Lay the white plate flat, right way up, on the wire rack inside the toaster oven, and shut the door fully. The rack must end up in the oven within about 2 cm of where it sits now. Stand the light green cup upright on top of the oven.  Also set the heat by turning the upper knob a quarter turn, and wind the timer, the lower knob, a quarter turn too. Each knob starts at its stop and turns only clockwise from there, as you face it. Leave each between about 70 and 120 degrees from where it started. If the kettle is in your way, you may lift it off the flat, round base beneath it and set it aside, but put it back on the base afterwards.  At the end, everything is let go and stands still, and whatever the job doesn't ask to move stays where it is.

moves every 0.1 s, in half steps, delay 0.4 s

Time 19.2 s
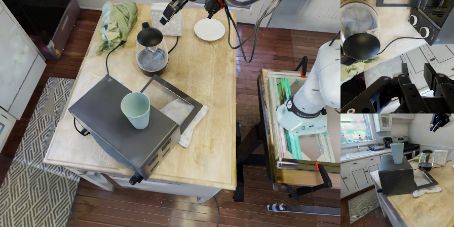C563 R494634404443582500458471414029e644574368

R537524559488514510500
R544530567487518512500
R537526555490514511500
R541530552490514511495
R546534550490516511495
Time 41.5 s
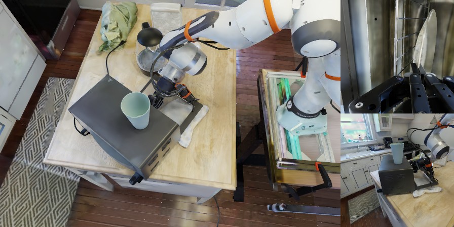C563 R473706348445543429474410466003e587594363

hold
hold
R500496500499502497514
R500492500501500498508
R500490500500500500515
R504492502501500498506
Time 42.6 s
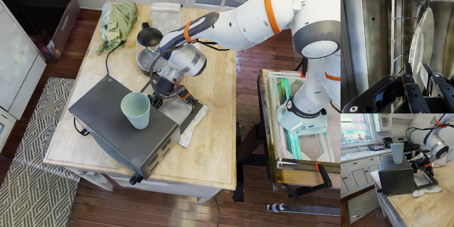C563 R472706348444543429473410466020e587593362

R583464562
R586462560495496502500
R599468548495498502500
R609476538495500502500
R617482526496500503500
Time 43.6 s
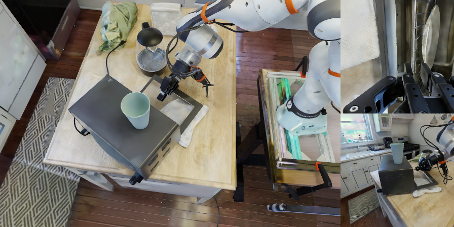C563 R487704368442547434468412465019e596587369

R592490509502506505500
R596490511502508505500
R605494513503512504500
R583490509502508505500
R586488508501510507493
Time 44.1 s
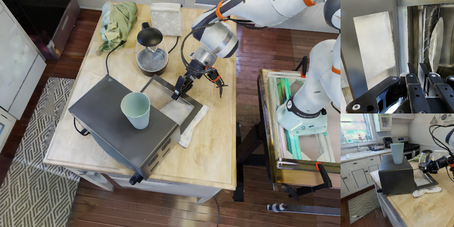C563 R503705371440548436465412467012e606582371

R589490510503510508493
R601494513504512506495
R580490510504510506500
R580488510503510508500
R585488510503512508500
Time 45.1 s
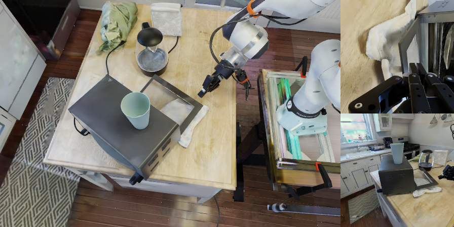C563 R532711377433551446458414470005e624576376

R507552481
R484552474
R472550472500496504500
R464540470501494503500
R461528476503494504500
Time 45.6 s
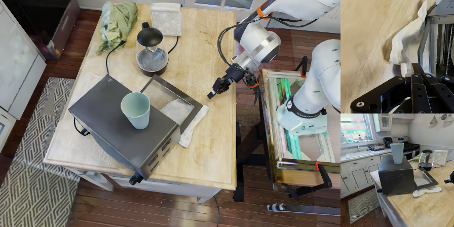C563 R541716378429551452457414473000e627576377

R462514478502494505500
R471504483501494507500
R476500485501496507500
R478498486501496507500
R479496485501498507500
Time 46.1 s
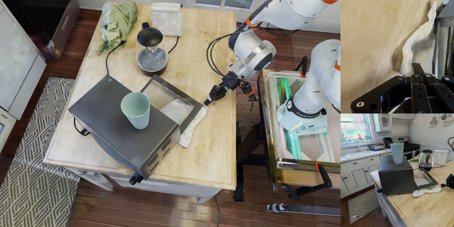C563 R537723373429552453456414473000e615578375

R477496484501496507500
R480498483499496506500
R480498486500496504500
R486500488
R488498492
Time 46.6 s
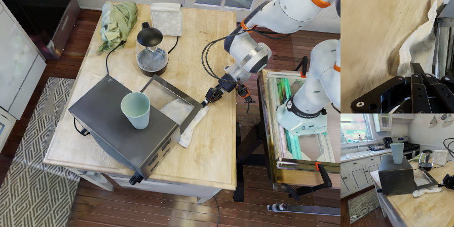C563 R533724371429552452456414473000e611580373

R492498494
R494498495
R494496495
R494496495
R496496495
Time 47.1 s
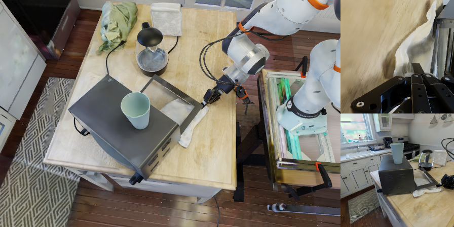C563 R531724370429551452457414472000e610580372

R497498496
hold
hold
hold
hold
hold
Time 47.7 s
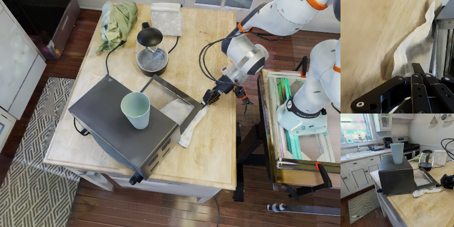C563 R531724369429551451458414472000e609580372

hold
hold
hold
hold
hold
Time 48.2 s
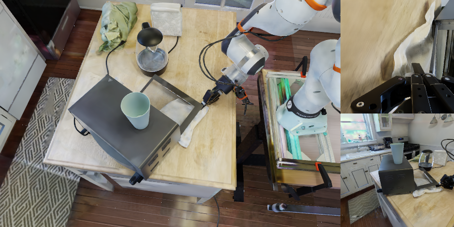C563 R530724369429550451458413472000e609580372

R496474495
R494448490
R485414481
R478382469
R467362450
R464352434
R460362419
R458376411
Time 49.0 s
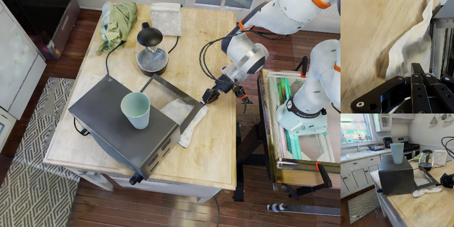C563 R530722369429551452458414471000e611579373

R454400409
R450422414
R453444424
R451460425
R451472430
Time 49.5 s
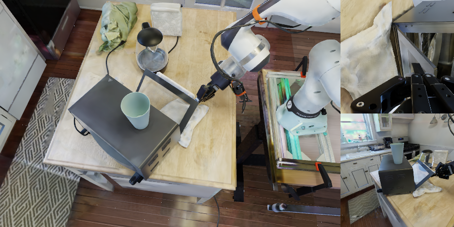C563 R521702360428550452459413471000e632575372

R452482435
R464494452500502496500
R466502460501504494500
R470508467501504494500
R473508468501504494500
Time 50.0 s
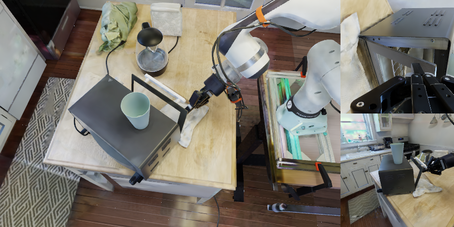C563 R512689345428548450462412471000e635574370

R476510472503502495500
R481510477504502493500
R483510480504502493500
R485510481504502493500
R485510481503502495500
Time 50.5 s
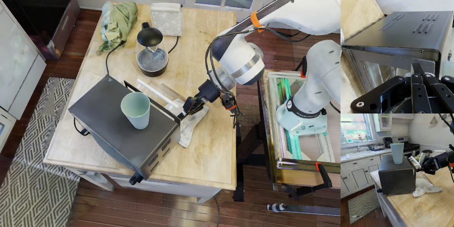C563 R506688338427547450461412473000e630574367

R486510479503502495500
R489510483503502495500
R491508482
R491508482
R491506482
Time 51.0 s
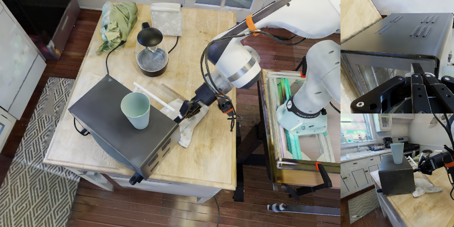C563 R503688335428547450461412473000e627575366

R492506480
R492506480
R492506480
R492506480
R492506480
R511506505
R528506528
R544506550
R536510575499506497514
R522508588496512500507
R511506580493512501505
R488510568492514503507
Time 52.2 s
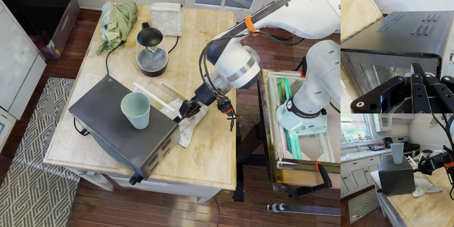C563 R504689336428549451460413472000e627575366

R467516560492514503511
R452524554492516503507
R435532557492520503510
R424536560492522503510
R423538559492520503508
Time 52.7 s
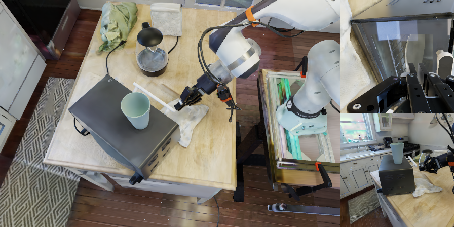C563 R504691352423547457458412478014e627575368

R421540563493520501510
R420540565493522501510
R421536563493522501510
R422536561492522503512
R422536561492522503510
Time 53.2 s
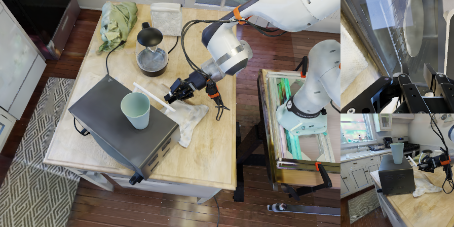C563 R494695363417543465458410489028e617577368

R422536561492522503508
R422536561492522503510
R423536559490520502510
R427534555491518500508
R443528541491514500500
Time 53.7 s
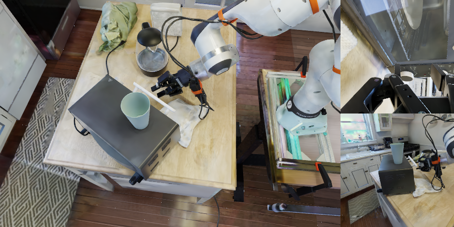C563 R482699373412539474460409498049e605582367

R447528525494510499500
R452526514494508499500
R456524507494506499500
R461524502494504499500
R466522501495504497500
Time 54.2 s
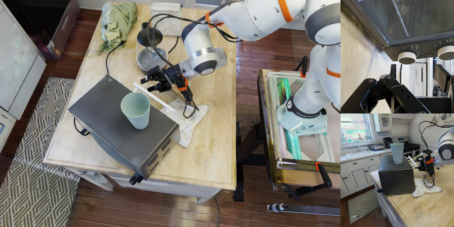C563 R470704385408537484462408507059e593589367

R471520499495504497500
R474516498495504497500
R477516497495502497500
R477516497
R481516497
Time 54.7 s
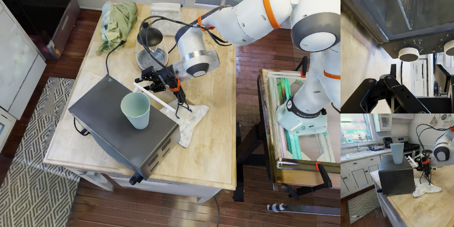C563 R462707388407536487463407510059e587593366

R487512495
R491510495
R495508493
R496506494
R497506492
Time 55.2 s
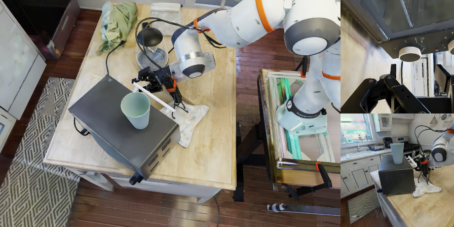C563 R459709388407535488464407510059e584596366

R497506492
R499504493
R499504493
R501504494
R502502496
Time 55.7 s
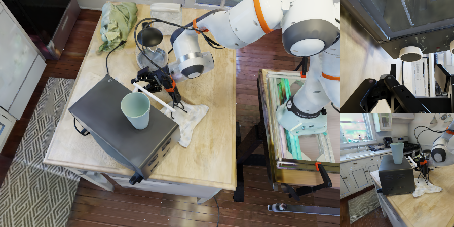C563 R458709389407535488464408512059e583597366

hold
hold
hold
hold
hold
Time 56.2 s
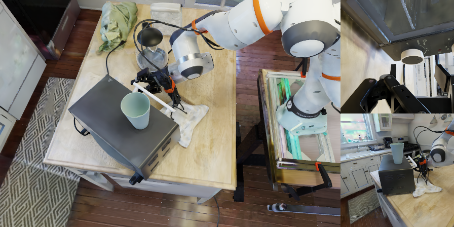C563 R458710388407536488463408513059e583597366

R484504501
R468508497
R455514495
R452520493
R456522493
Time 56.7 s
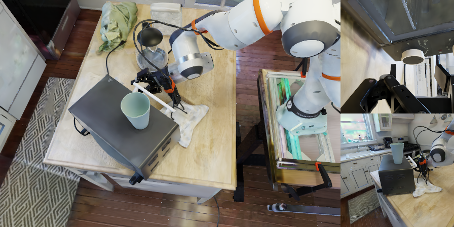C563 R458710387408536488462408512059e583597366

R462522494
R469520495
R473516495
R475514496
R476512494
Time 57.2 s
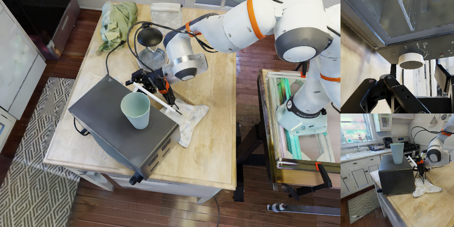C563 R451711387408536487462408512059e579601365

R478512495
R485510495
R488508496
R493508496500502500460
R496506495500502500460
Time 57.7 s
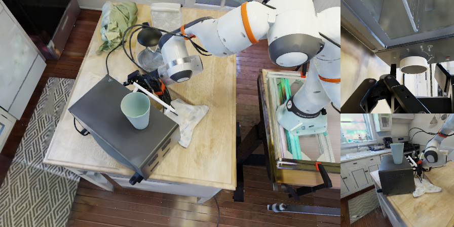C563 R447713387408536487462408512059e577604364

R497504496499502502460
R497504496499502502460
R499496497499502502460
R499496497499502502460
R499496497499502502460
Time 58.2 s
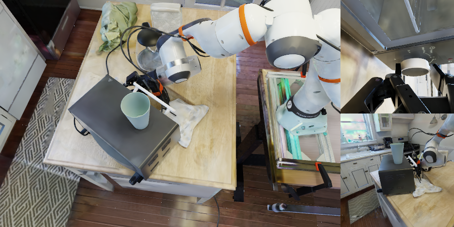C563 R446714386408537487462408511043e576605364

R499496497
R499496497
R499496497
R499496497
R501496498489504490490
R503496499480506478490
R503496499472508468490
R504498497467508463490
R504498497467508463490
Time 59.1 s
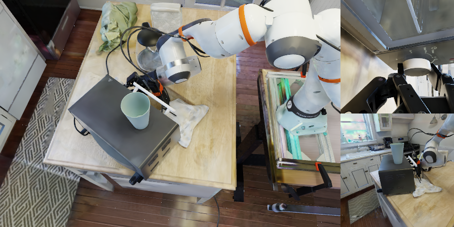C563 R446714386408537488461409512040e576605364

R504498497467508463490
R504498497469508464490
R504498497470508467490
R504498497472508468490
R504498497470508467490
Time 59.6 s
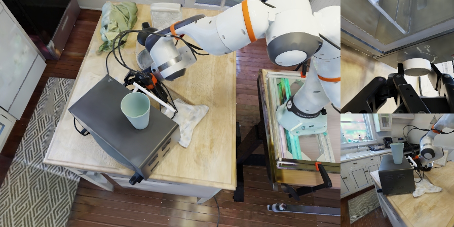C563 R446715386416552485446420526040e576605365

R504498497468508466490
R505498496466508465490
R505498496465508464490
R505498496464508461490
R505498496465510458490
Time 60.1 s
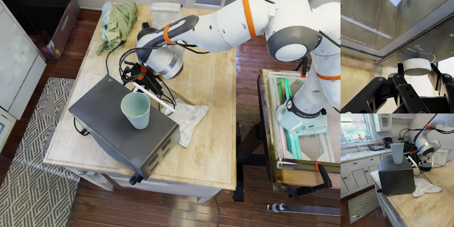C563 R446715386431569478430443543040e576605368

R505498496470512453490
R506498496474512451490
R506498496477512448490
R506498496480510447490
R506498496481510445490
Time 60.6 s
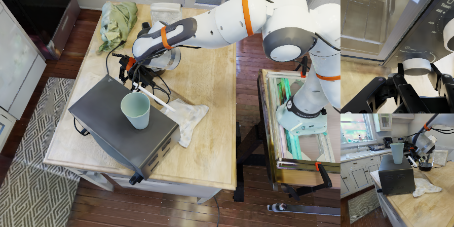C563 R447715386445577469423466553040e575606370

R507498495478508446490
R507496495475506447490
R507496495470506449490
R505496494466506451490
R505496494473504464490
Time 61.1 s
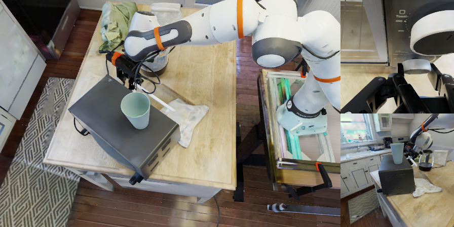C563 R447715386469587462421499562040e570614371

R505496496483500476490
R505496496491498487490
R505496496496498491490
R505496496496498494490
R505496496
